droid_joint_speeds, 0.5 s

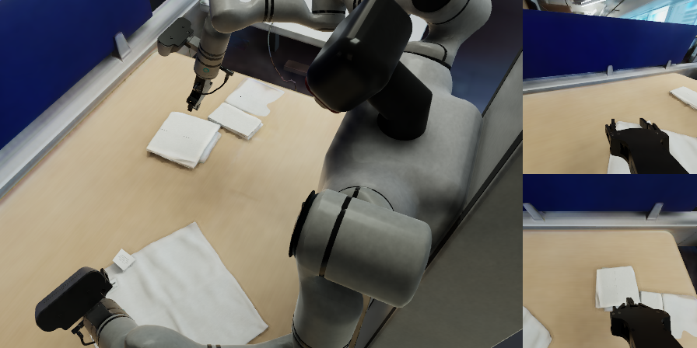R joints 56 95 -108 -66 -135 -82 213, 485 -189 137, 33 1 -94, 3 -100 0, 0. L joints 2 -121 60 95 126 63 -129, 423 319 135, 79 -23 -57, -27 -96 1, 64. Camera -9 432 878, 27 -54 -80, -90 -44 0

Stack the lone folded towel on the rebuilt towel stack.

[-0.31, -0.07, -0.01, -0.22, -0.03, 0.07, -0.02, 0.42, 0.00, 0.00, 0.00, 0.00, 0.00, 0.00, 0.00, 0.00]
